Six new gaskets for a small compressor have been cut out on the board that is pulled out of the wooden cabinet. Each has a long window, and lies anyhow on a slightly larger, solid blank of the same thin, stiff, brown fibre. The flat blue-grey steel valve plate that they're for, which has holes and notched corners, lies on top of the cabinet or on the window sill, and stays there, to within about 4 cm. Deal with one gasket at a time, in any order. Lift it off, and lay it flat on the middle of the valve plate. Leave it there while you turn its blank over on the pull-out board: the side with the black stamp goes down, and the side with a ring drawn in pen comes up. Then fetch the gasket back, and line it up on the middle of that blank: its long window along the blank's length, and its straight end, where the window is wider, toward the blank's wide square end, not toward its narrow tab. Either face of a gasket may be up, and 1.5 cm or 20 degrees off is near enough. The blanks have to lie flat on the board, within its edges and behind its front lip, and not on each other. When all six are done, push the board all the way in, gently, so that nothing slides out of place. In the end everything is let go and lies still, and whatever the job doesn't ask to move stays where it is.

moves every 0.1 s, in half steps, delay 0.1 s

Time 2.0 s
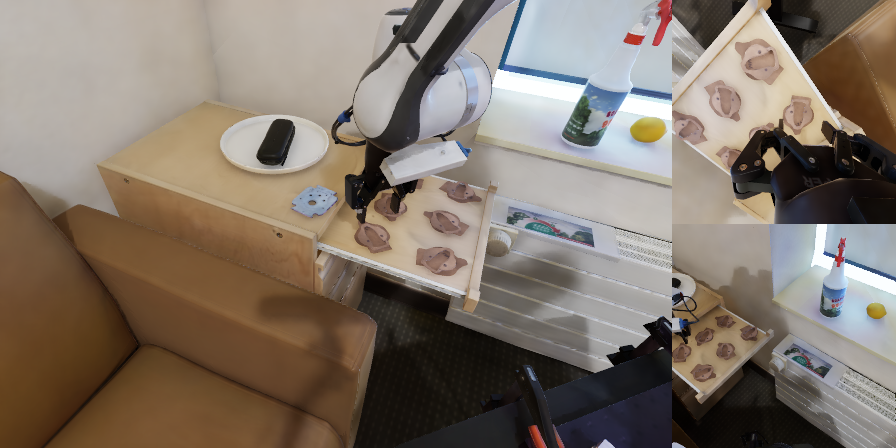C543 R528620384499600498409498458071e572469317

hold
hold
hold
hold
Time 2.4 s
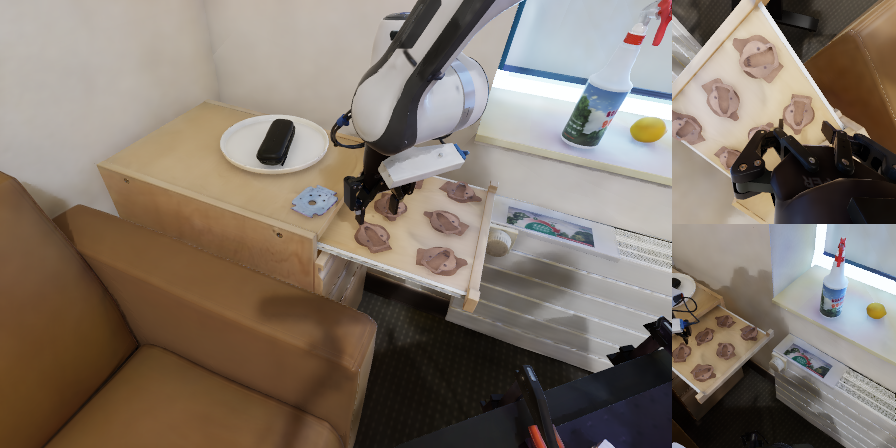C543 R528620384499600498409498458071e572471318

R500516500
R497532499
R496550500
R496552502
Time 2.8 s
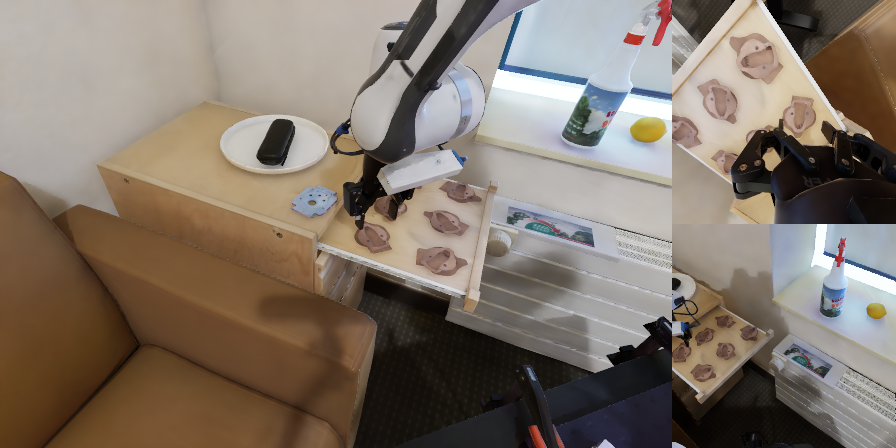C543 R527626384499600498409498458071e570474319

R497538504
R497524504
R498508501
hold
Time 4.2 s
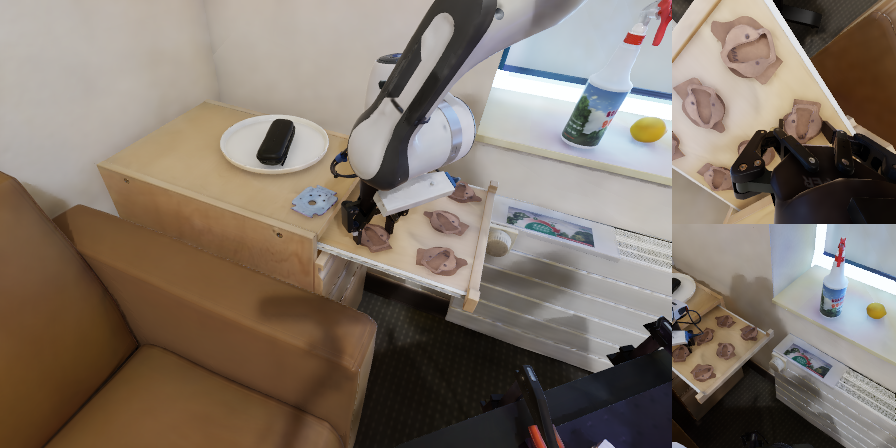C543 R527633384499600499409499458071e568479322

R500500500
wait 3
R498500501500500500474
R496502502500498500474
R499502503500498500476
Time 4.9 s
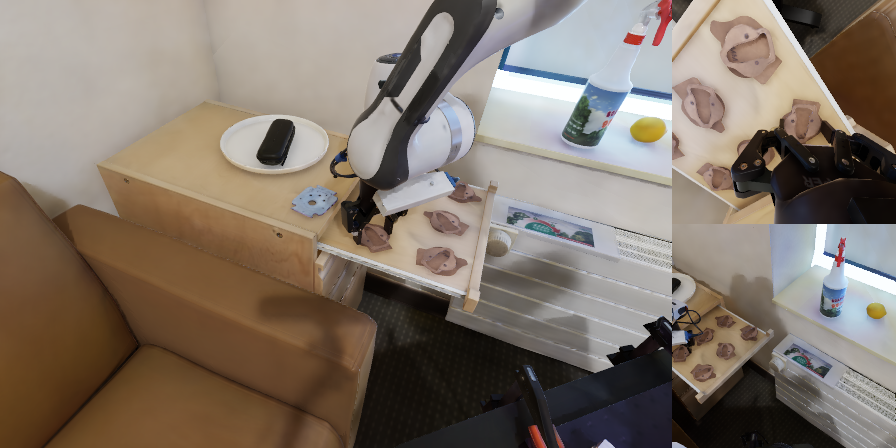C543 R527633384499600499410498457062e568479322

R504506503500500500483
R505506502500500500483
R504506503500500500483
R504506503
R504506503
R504506503
R504506503
R504494503
R504482503
R497456506500488500490
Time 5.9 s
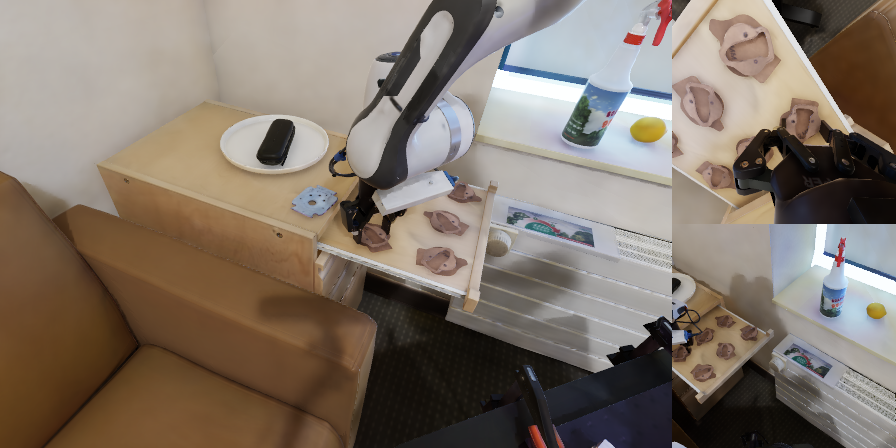C543 R527632384498600499410498457062e568478322

R489436506497476499490
R467434515497456499490
R455442526497440499490
R436456538498432501490
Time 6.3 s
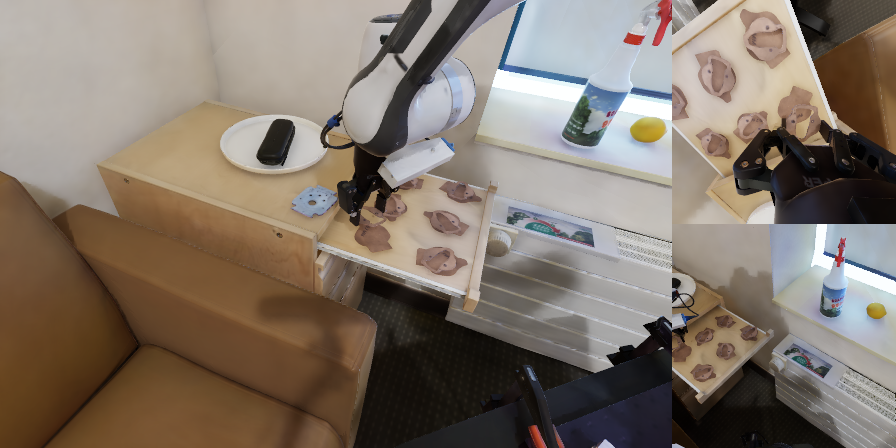C543 R520619388499600498428498431062e571474320

R429460542497428499490
R428468543499430498490
R431474541499434498490
R442480535498450501490
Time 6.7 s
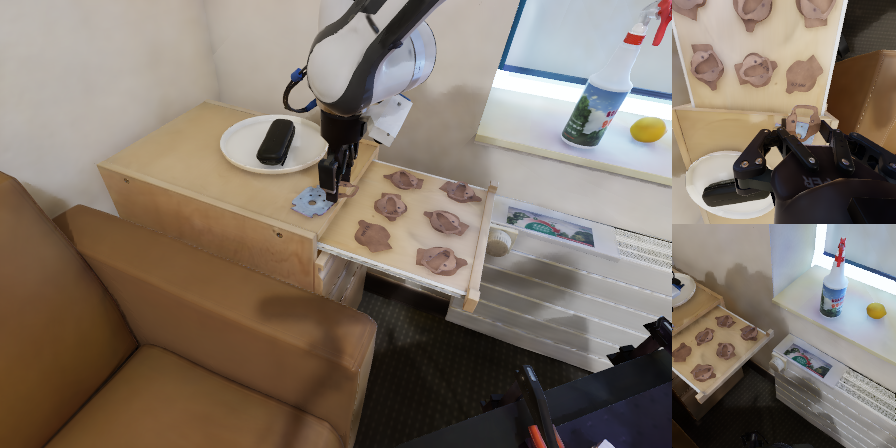C543 R505611396500600498473498404062e571478323

R450484533497462499490
R467496524499480498490
R476506515
R492508506
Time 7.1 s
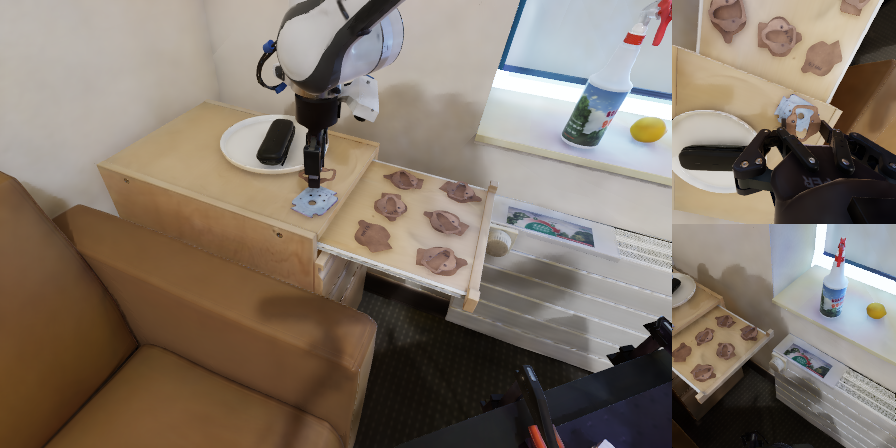C543 R498609400500600497489497401062e569484326

R500502504
hold
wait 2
R504516500500498500490
R504532500
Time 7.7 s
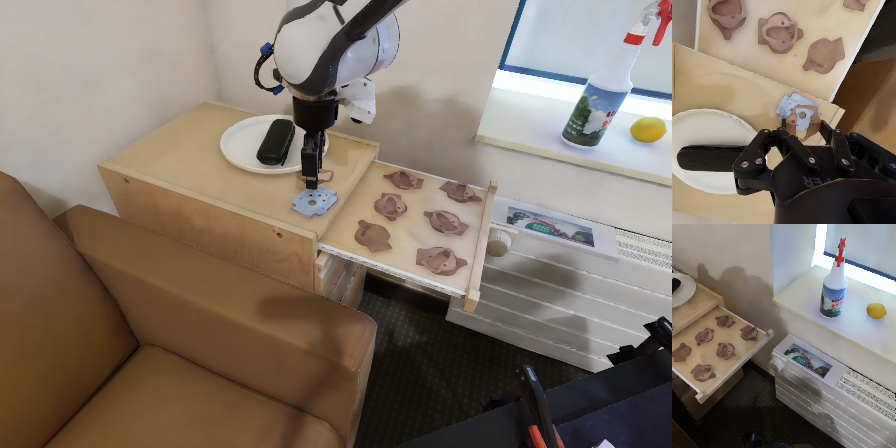C543 R497610401501600497489497401062e568486326

R503550501
R501554502
R499540503
R499526503
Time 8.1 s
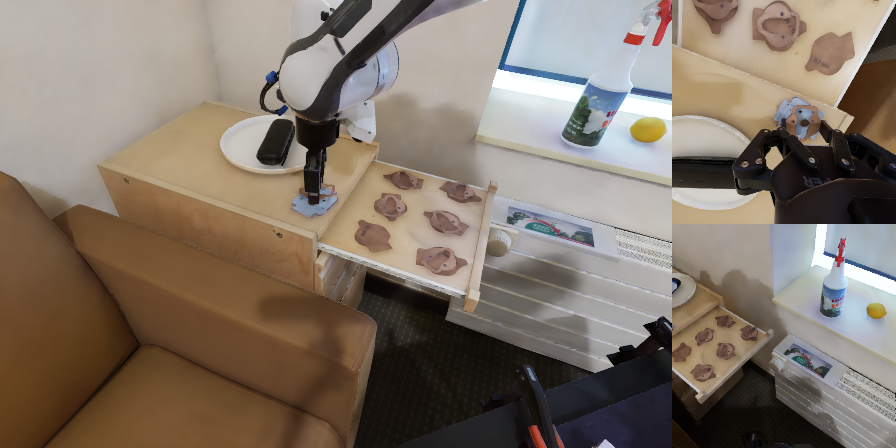C543 R498621400500600497490497401062e567491328

R500510504
R500502504
hold
hold
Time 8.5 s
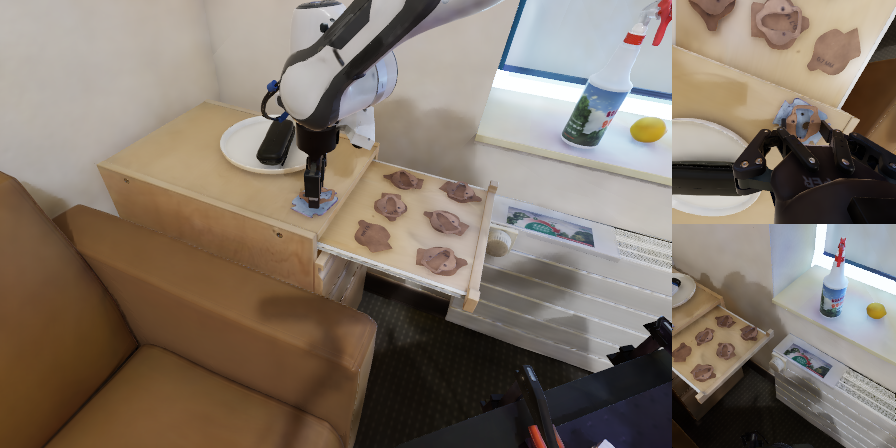C543 R498622401500600497490497401062e567492328

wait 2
R500504500
R498506501
R498508501
R498506501
R500506500
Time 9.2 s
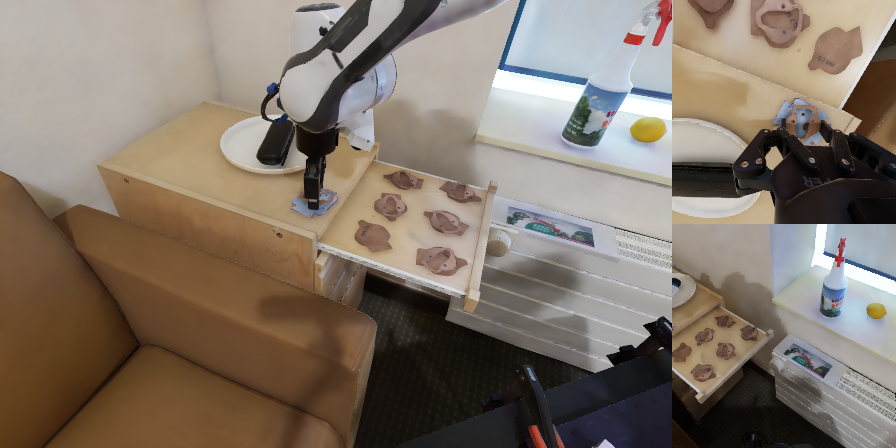C543 R498623401500600497490497401062e566493329

R501506502
R501508502
R500508500
R500500500
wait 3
R500500500500500500514
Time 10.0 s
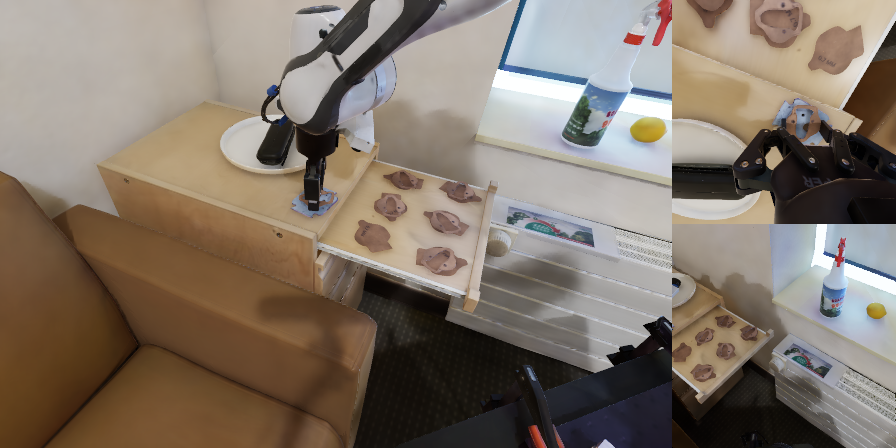C543 R498623401500600497490497401062e566493329

R500498500500500500509
R500498500500500500509
hold
hold
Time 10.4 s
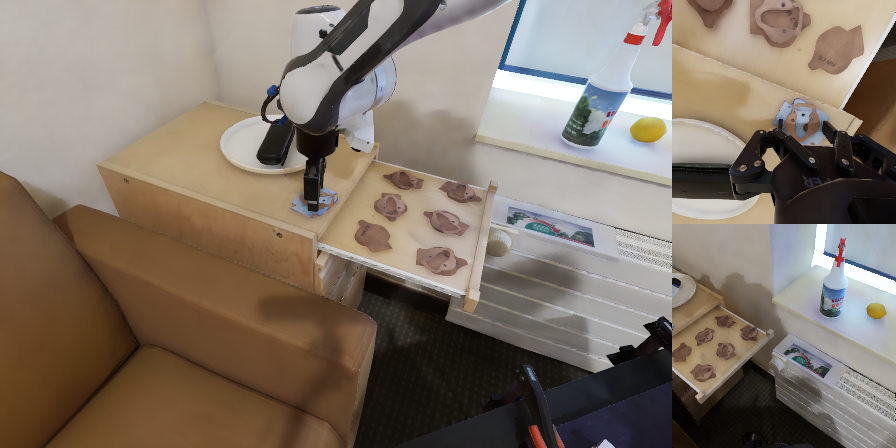C543 R498623401500600497490497401071e566493329

hold
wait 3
R504490498
R507480496500502500500
R522474486500518500513
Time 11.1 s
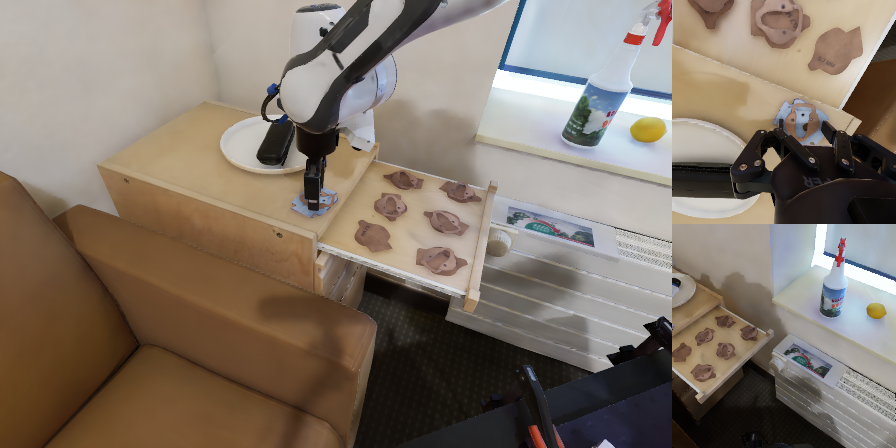C543 R498621401500600497490497401070e567491328

R538478478500534500513
R554488469500550500511
R559494466500564500500
R563506465502570499500
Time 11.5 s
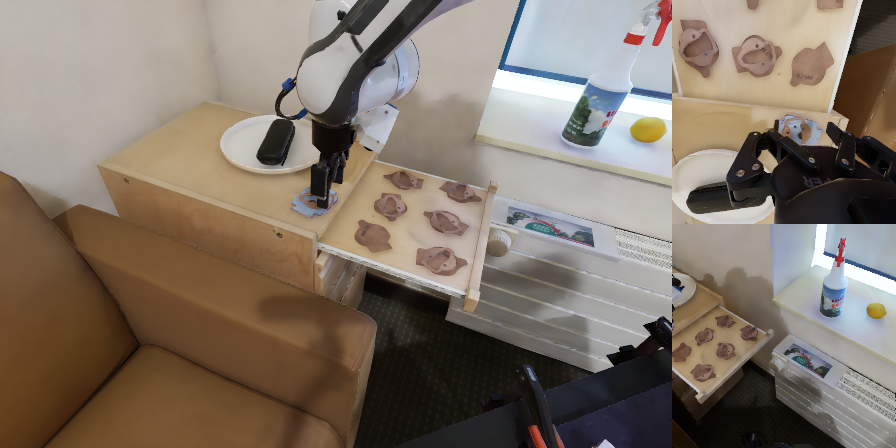C543 R507618396500600496460497408084e569483325

R560514464502572499500
R556528464503570501500
R553534467503566501500
R543534475502552499500
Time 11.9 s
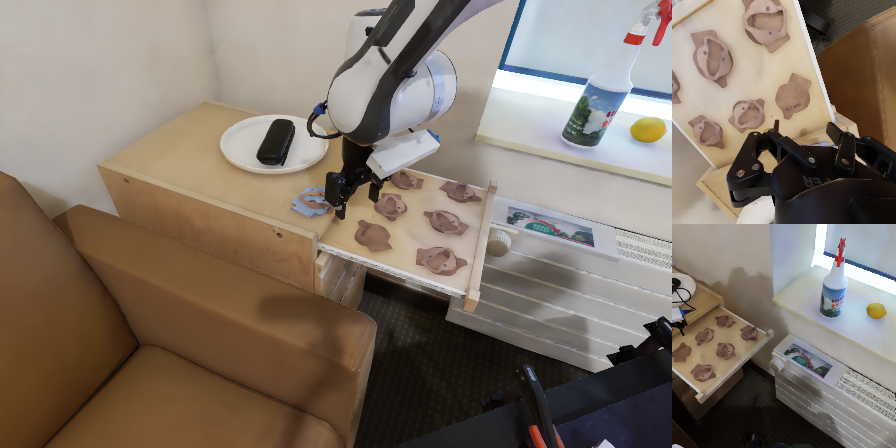C543 R522623388499600498415498448084e570476321

R533530478502542499500
R519522488502524499500
R513524491500506500500
R504514498
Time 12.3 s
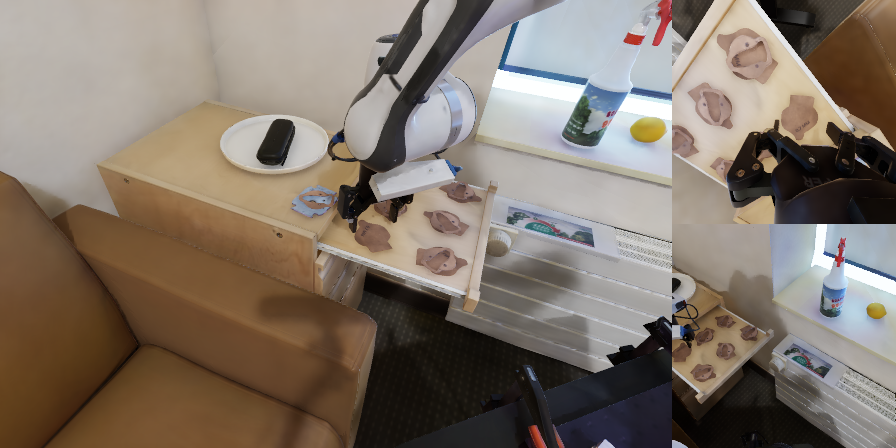C543 R527628384499600498406499465084e568476320

R499506503
R495500503
R496502500
hold
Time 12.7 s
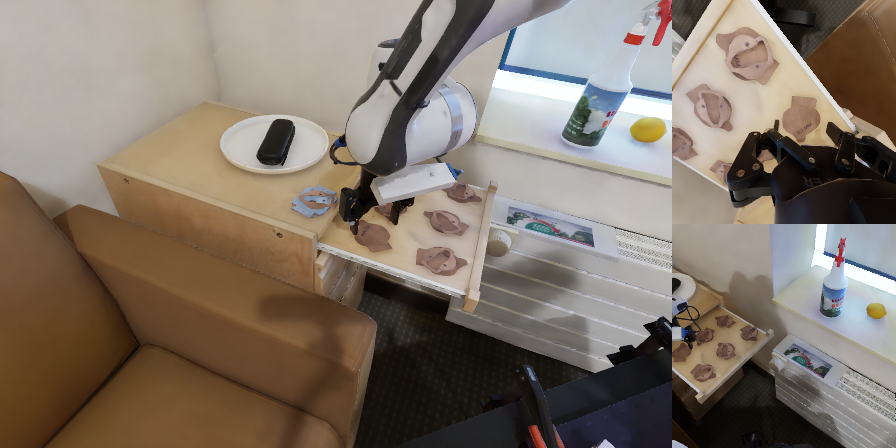C543 R527629385499600498406499465084e568477320

hold
hold
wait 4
R497510499
R496520500
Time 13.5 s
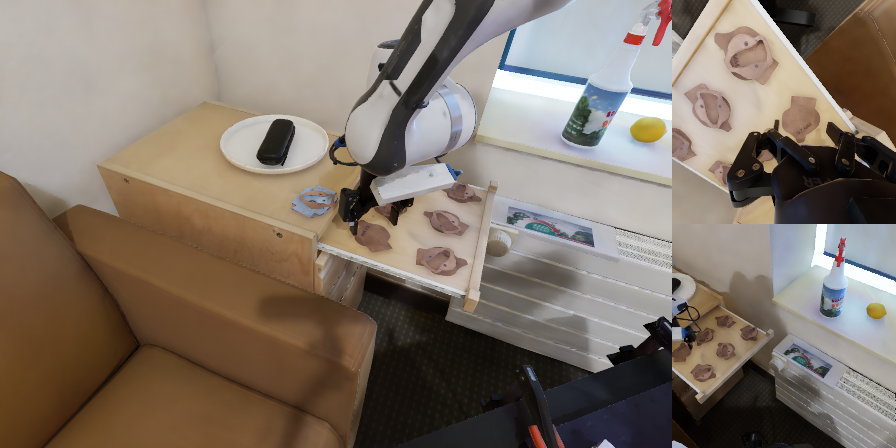C543 R527629385499600498407498465084e568478321

R496526502
R497522504
R498514501
R498510501
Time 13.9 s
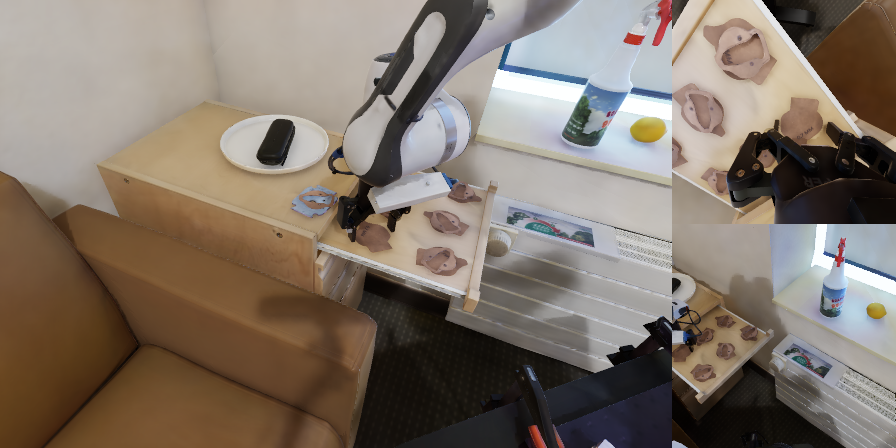C543 R527634385499600498407498464084e567480322

R500508500
R501504502
R500502500503500501472
R500500500503500501472
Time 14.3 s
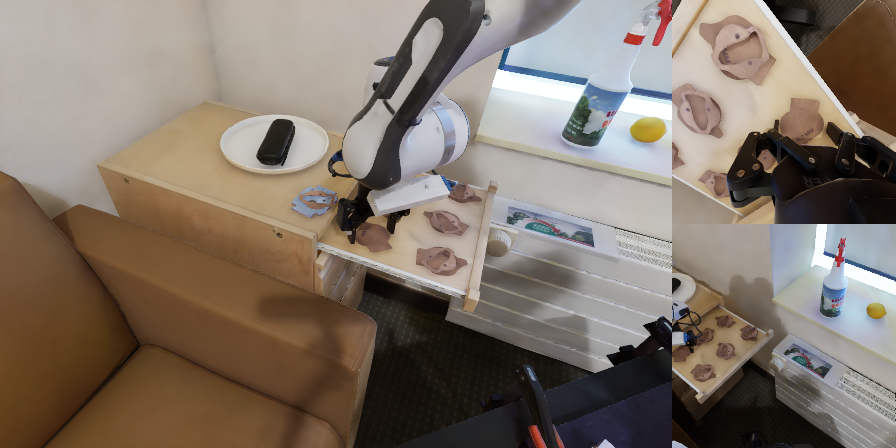C543 R526635385499600498407498464082e567481323

R503502501503502501474
R511508503502502499483
R511508503501500497483
R511508503501500497483
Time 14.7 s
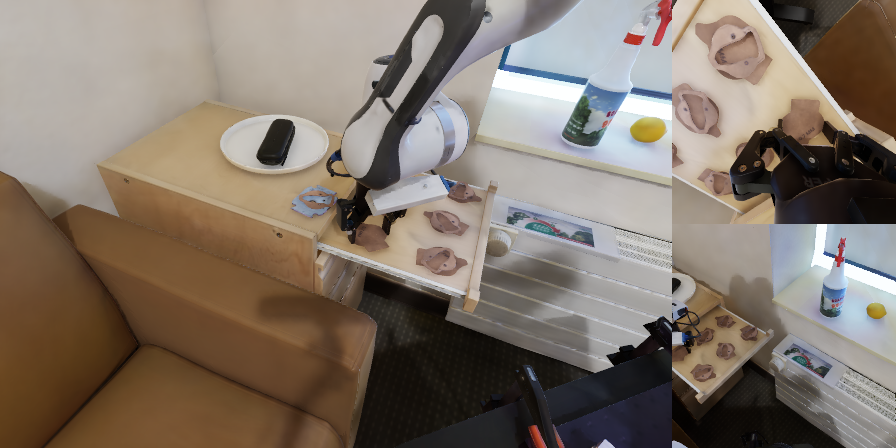C543 R525634384498600498406497465073e567481322

R511508503
R511508503
R511508503
R511508503
R509504504501492497490
R509500504502484499490
R510490502502464499490
R507480501502448499490
R504476498504436503490
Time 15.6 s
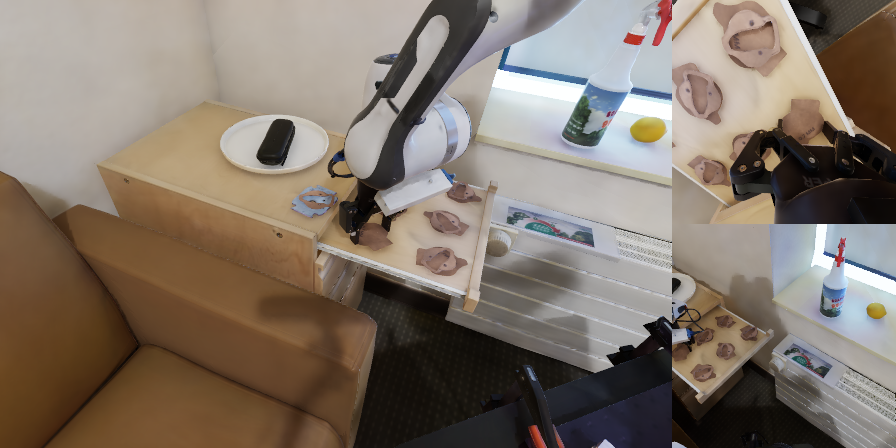C543 R526633385499600499416498446073e569480323

R502480499504426507490
R504496498507426512490
R504504500508428516490
R501510497510440524490
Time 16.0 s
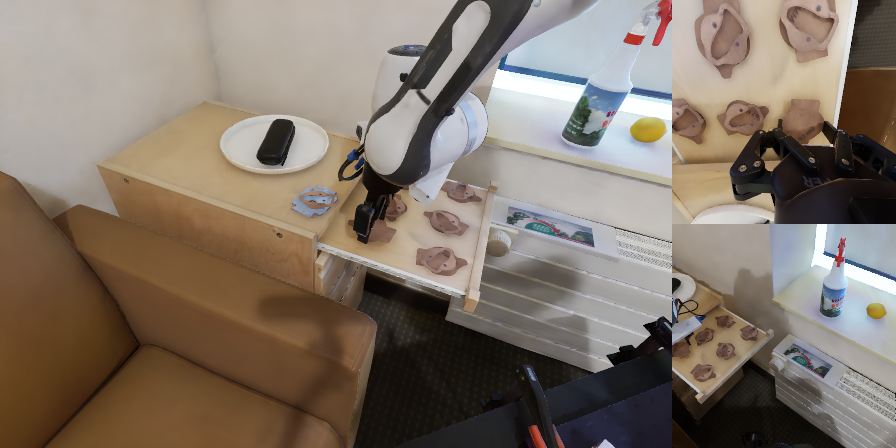C543 R526630385493600501456498410073e577478327

R498514496508452532490
R502514499507474539490
R502510499507492544490
R497502495509496547490
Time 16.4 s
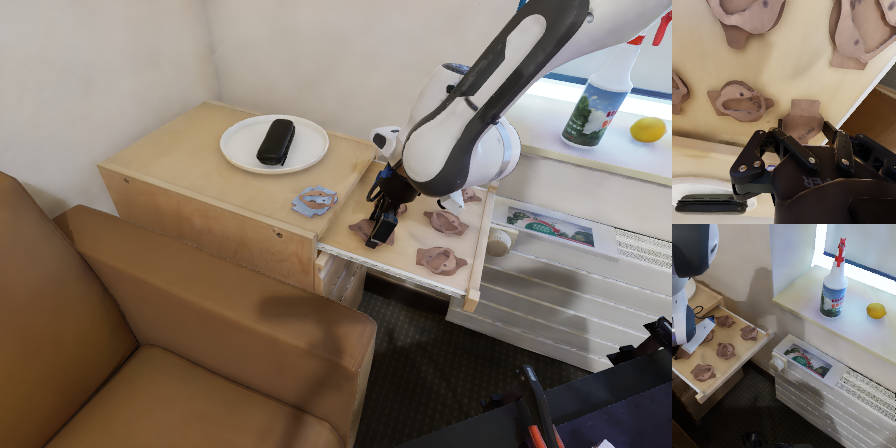C543 R526632386465594503484497401073e601486336

R497502495507498548490
R499500494507500548490
R499502494507500548490
R501504493506498542490
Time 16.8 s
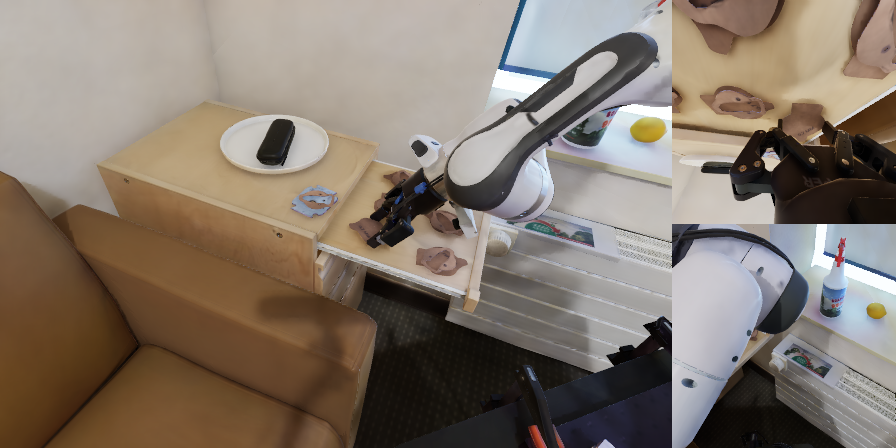C543 R526631386435576509484498401073e630505340

R501506493506498537490
R501506493503498523490
R501510493500498513490
R500508491491500505490
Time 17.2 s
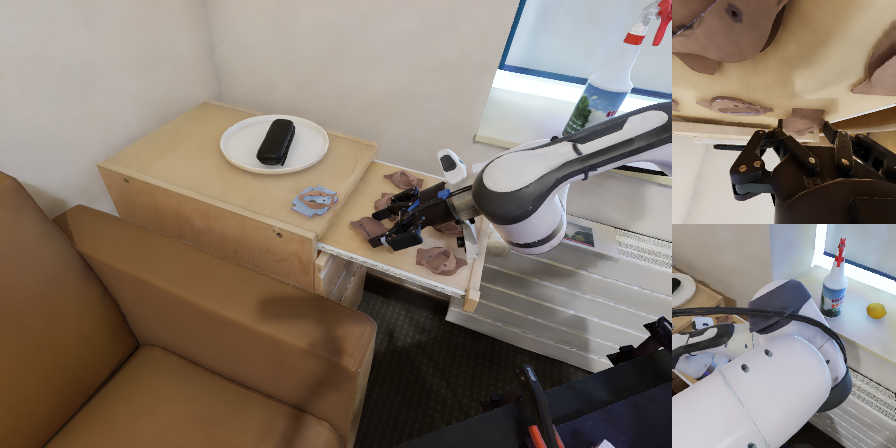C543 R526630386421560511485499401073e650525334

R498502492486506503490
R495492491467514506490
R494480489452520507490
R493466490439526509490
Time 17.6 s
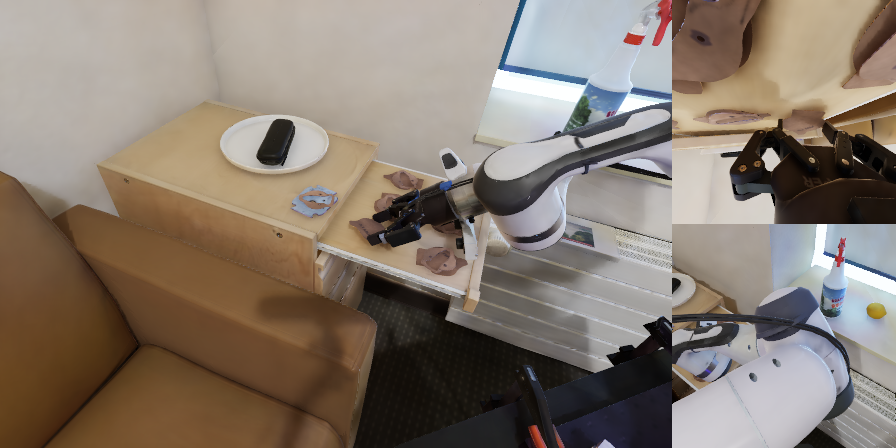C543 R525628385419558506475476406073e652526333

R494462492431532511490
R487466489429530511490
R492472493428530509490
R493476495426528505490
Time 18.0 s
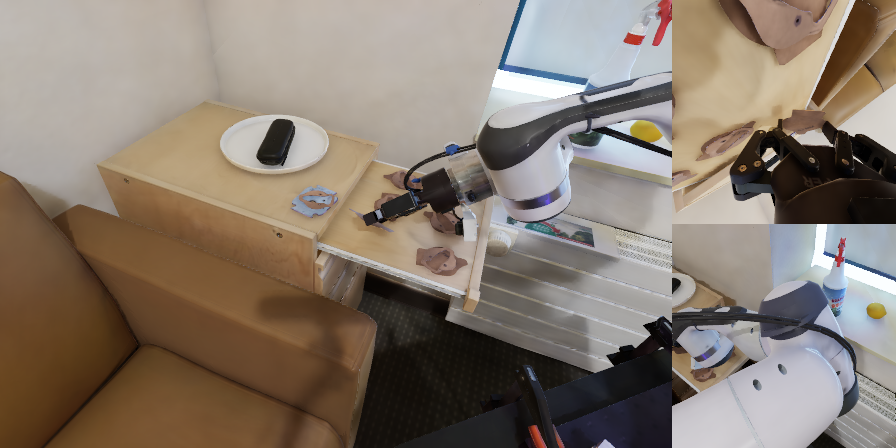C543 R524621385415552497459430441073e653522332

R489478492425528503490
R488488490424526502490
R488494490424526502490
R489502492425524499490e463472520
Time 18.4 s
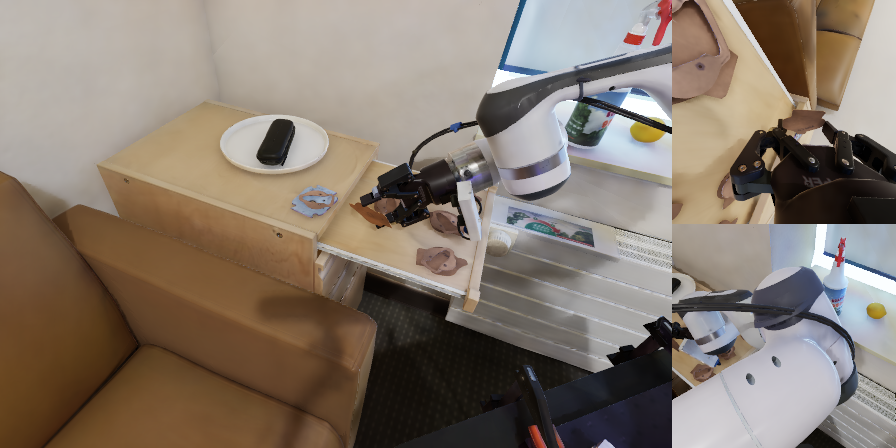C543 R521617384411545488455411499073e650517334

R493508490423522495490e459472521
R489508492424520493490
R489508492424520493490
R493514488423518491490
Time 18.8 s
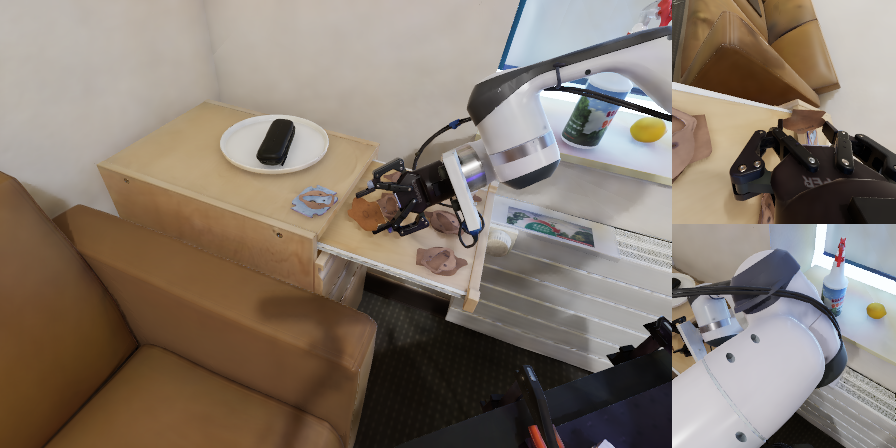C543 R520617383410539481457424549073e644514337

R495514487423516491490
R490512489424514488490
R490514489423514487490
R494514489437510488490
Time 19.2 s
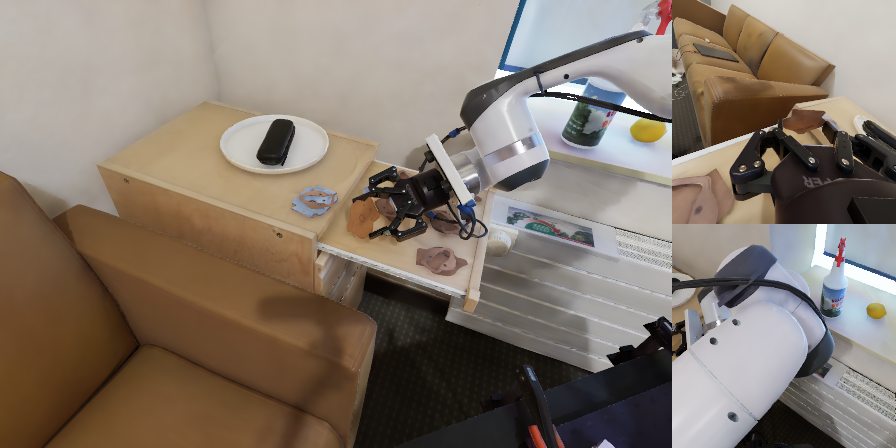C543 R518619381409529472464476590073e637515340

R496512493451506489490e461498512
R502512495469504494490e472498508
R508516498486500496490
R516518501
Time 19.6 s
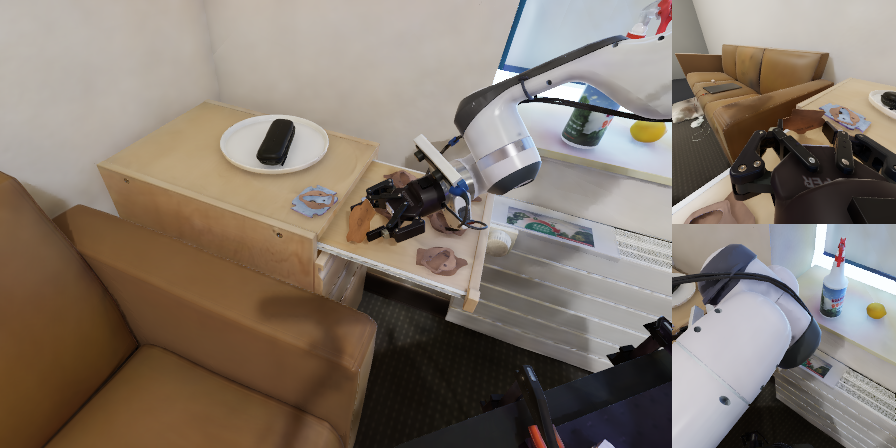C543 R518621380409526469467499595073e632515342

R523518501
R523524501502498490490
R523526501506498481490
R523532501511498469490
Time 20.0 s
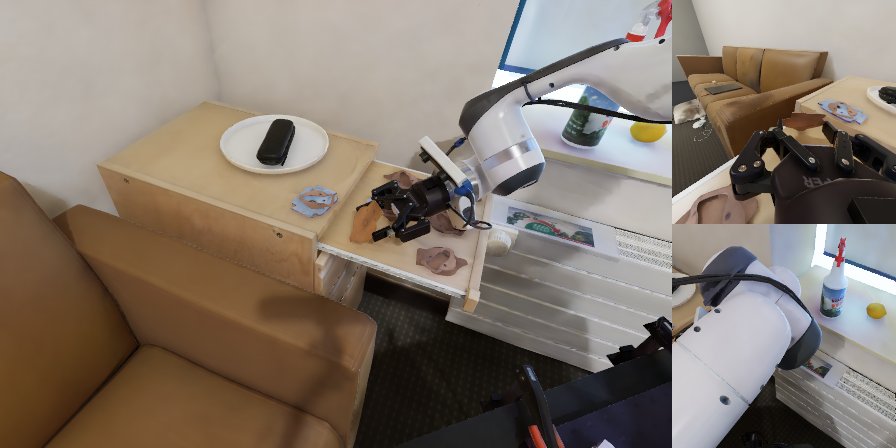C543 R521623382410529469467499594073e631513342

R523534501513498461490
R523538501514500454490
R523540501515500451490
R517538498515500456490
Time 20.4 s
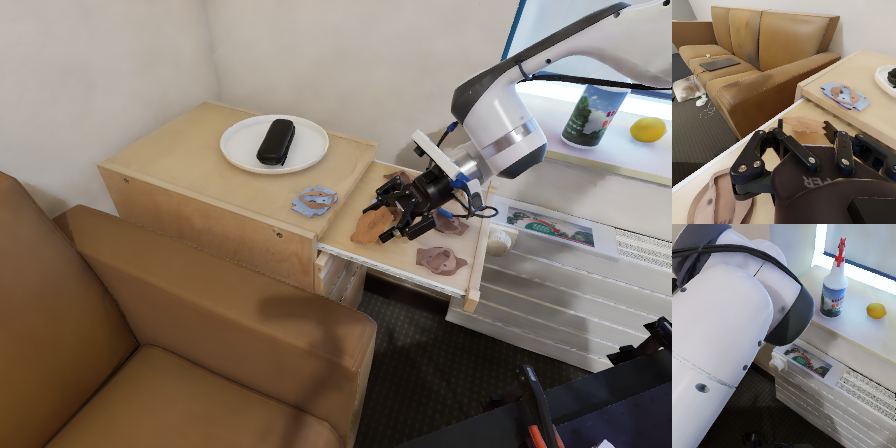C543 R525626383419552472467499594073e626503342

R514534497513498461490
R509526495509498475490
R505520493505500484490
R507512492501500493514
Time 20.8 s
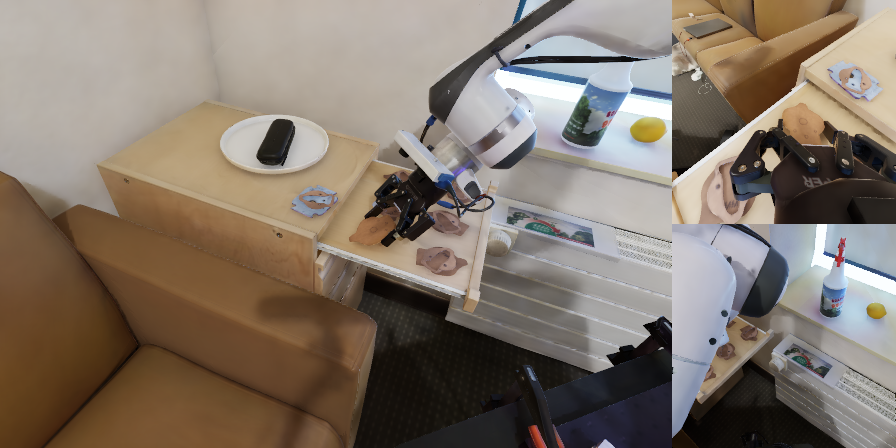C543 R527630384433571478466498594073e616494341

R508506494500500496513
R506504494500498496513
R504502495500498496505
R503502496
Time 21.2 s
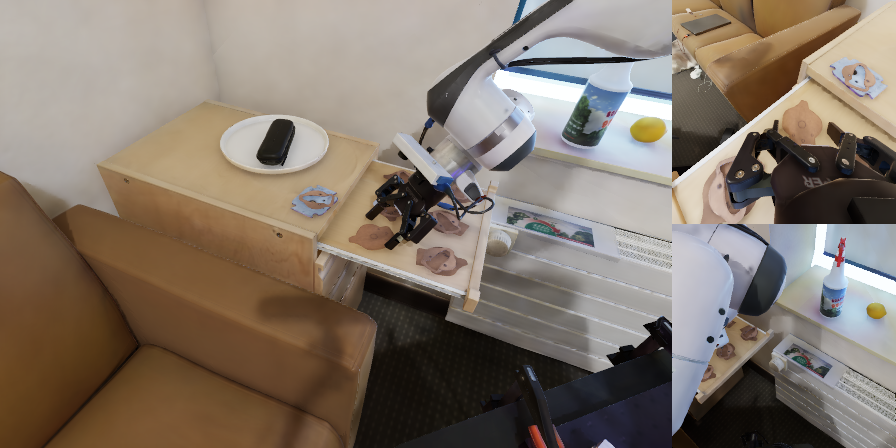C543 R527631384434572478466498594086e615493341

R503504496
R504504495
R503502496
hold
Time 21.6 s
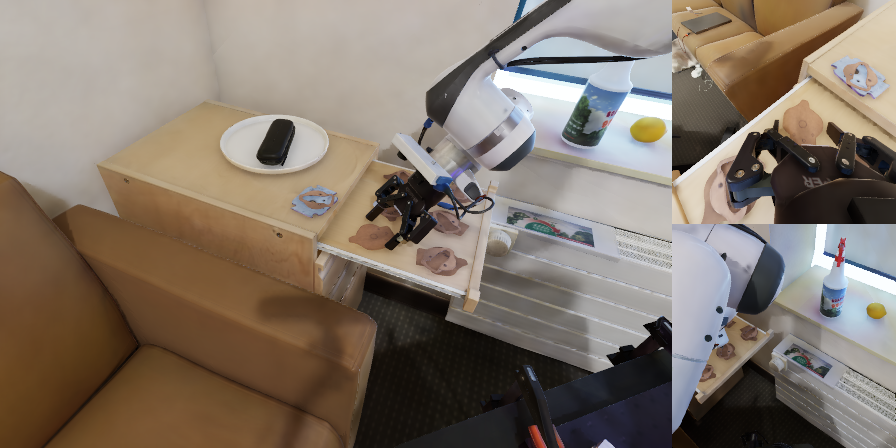C543 R528631383435572477466499594085e614493341

hold
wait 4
R500488500
R498476501
R491456505499504494487
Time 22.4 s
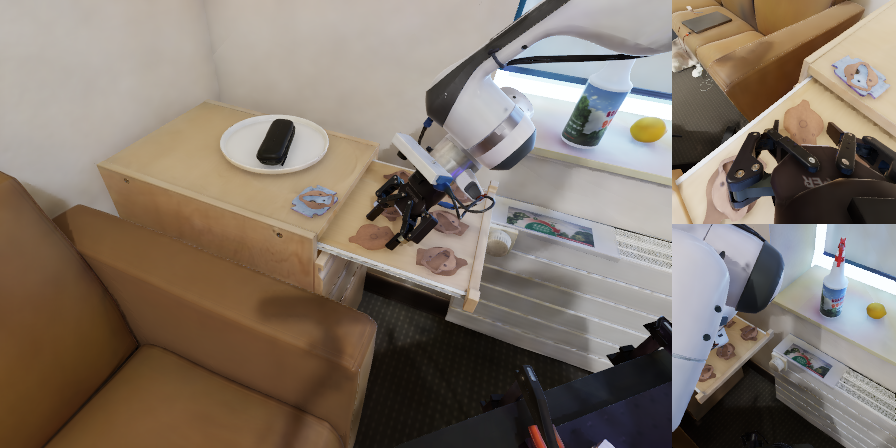C543 R528629383436573477466499594085e613490340

R485444506498508488487
R469450514501512472489
R457466521502516461500
R442486526503518453500
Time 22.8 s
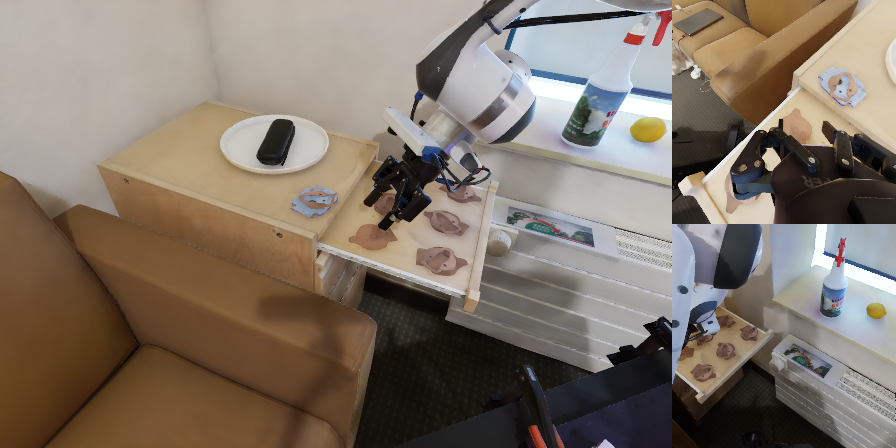C543 R524620386444581481473504596072e605481335

R442494531505520454500
R450502538506522456500
R452502537506522456500
R451504535509520457500
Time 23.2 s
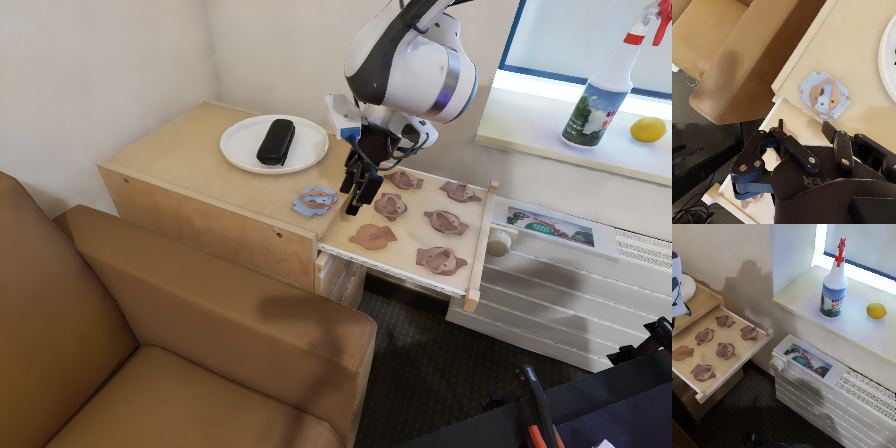C543 R510617393475596492492506600072e576478326

R447504537510522459500
R456510532510518468500
R463510533507514474500
R476516524504508486500
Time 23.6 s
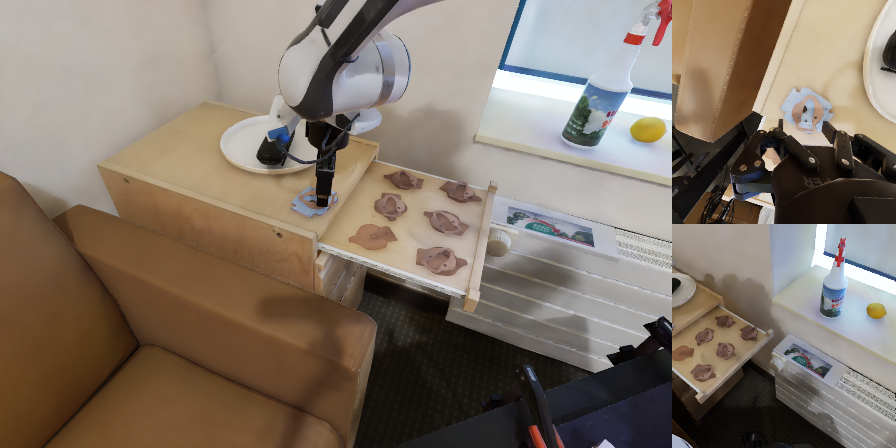C543 R500618399498600501507499600072e560485320

R484518517502502495500
R495514507
R500506504
hold
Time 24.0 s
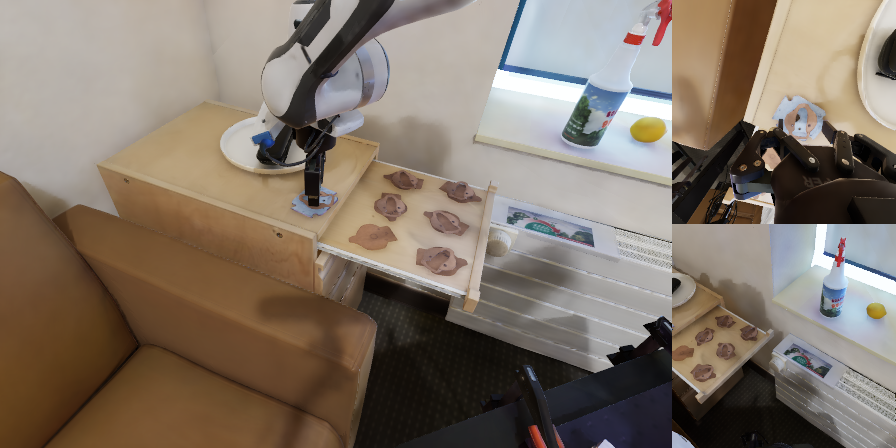C543 R498620401501600502508498600072e557490320

hold
R501504497
hold
hold
hold
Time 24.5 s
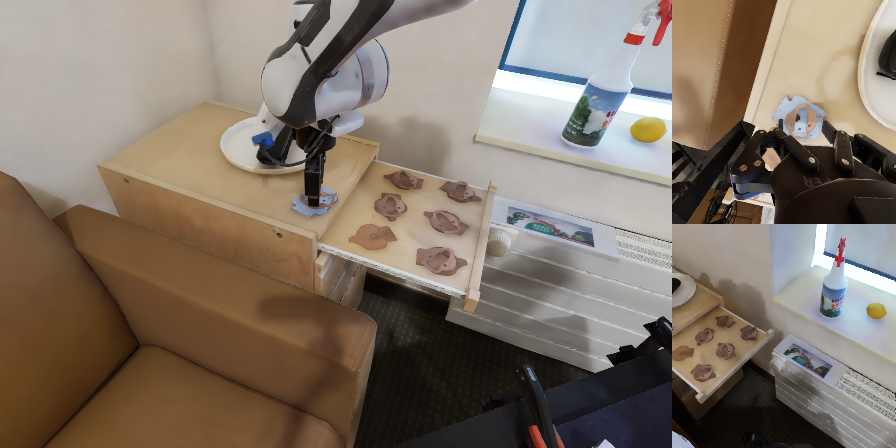C543 R498620401501600502508498600072e557491320

hold
R500506500
R502512499500502500500
R502516499
R500514500500504500500
R498510501
R498508501
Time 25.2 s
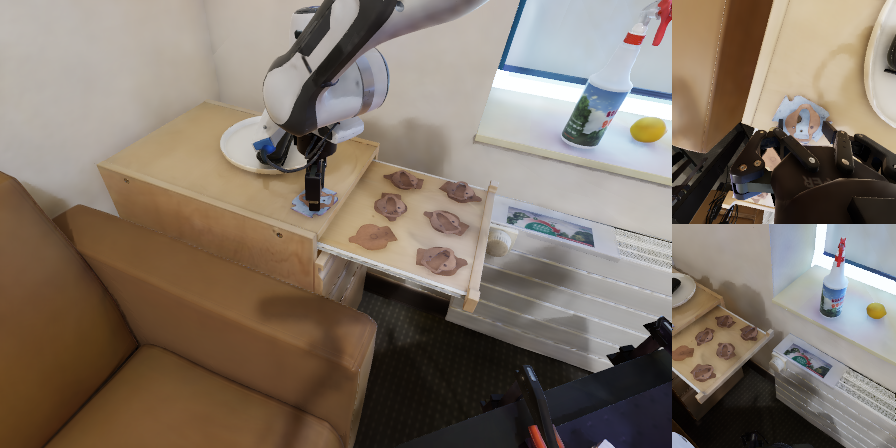C543 R498623401501600502509498600072e556492320

R500506500
hold
R498502501500500500473
R498502501500500500473
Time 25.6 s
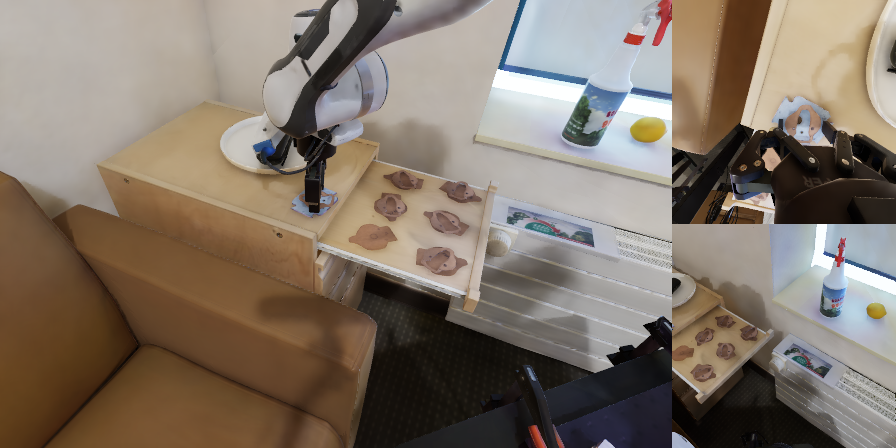C543 R498624400501600501509498600070e556493320

R499502503500500500475
R503506501500500500483
R503506501500500500483
R503506501500500500483
R503506501
R503506501
R503506501
R503506501
R503506501
R503506501
R503506501
R503506501
R503506501
R503506501
R503506501
R503506501
R506494499
R510482497
R539474479500490500490
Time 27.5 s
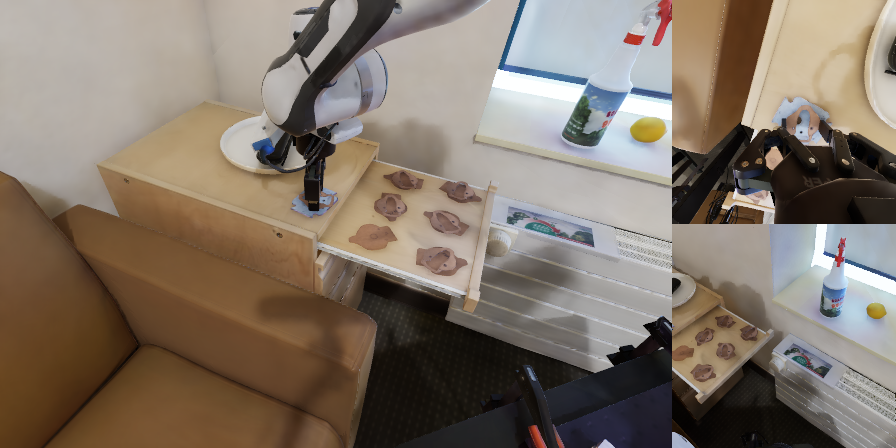C543 R499623400501600501509498600062e558490320

R564470462500478500490
R596486442500468500490
R609500436501462502490
R599522443501464502490
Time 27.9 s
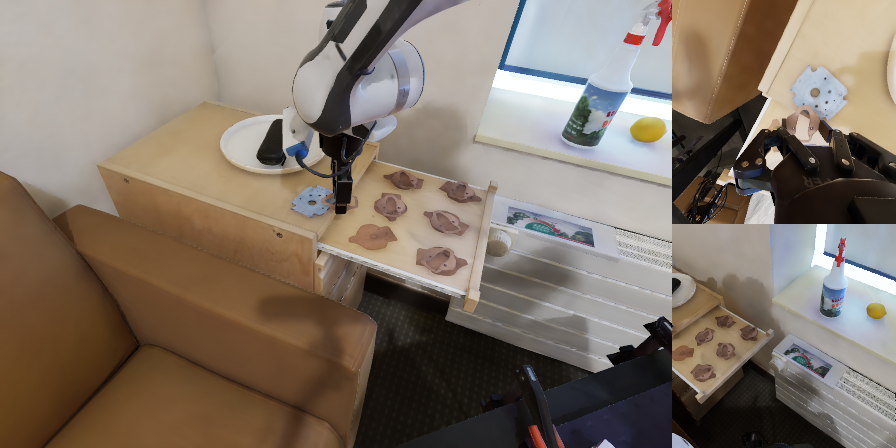C543 R516620391501600501487499599062e563479318

R578532454501470502490
R538540473500482500490
R516540487500490500490
R501532497
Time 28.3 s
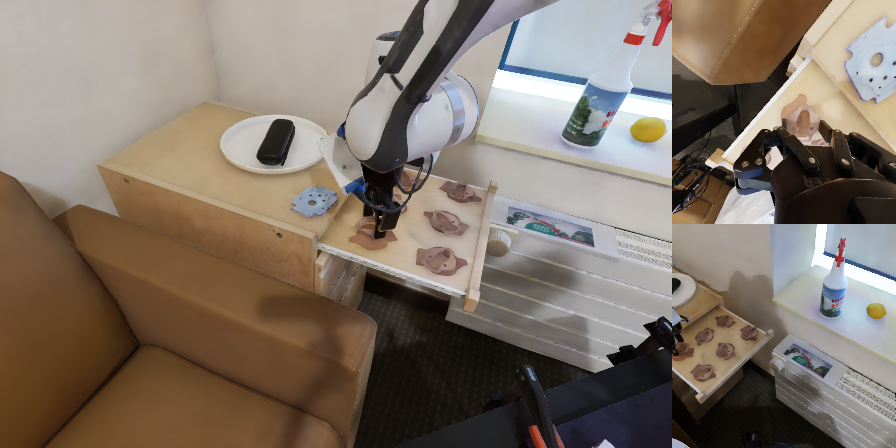C543 R527627384500600502472499596062e568475319

R501524502
R501514502
R498510501
R498504501500500500514
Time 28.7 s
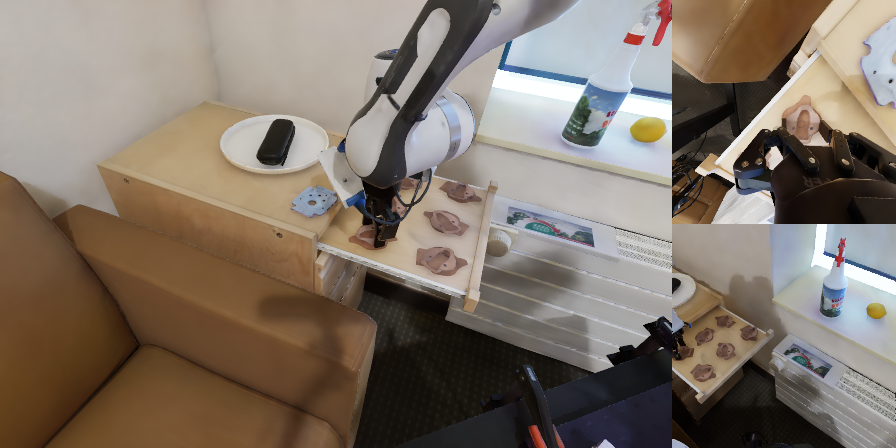C543 R527632384500600502471499596062e567479321

R498500501500500500509
R498500501500500500509
hold
hold
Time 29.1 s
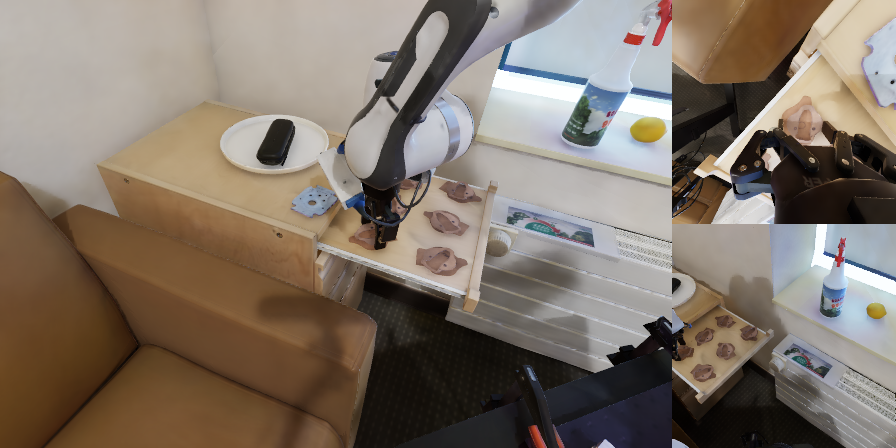C543 R527632384500600502471499596071e567479321

hold
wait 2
R500486500
R501474502
R508464511498480501500
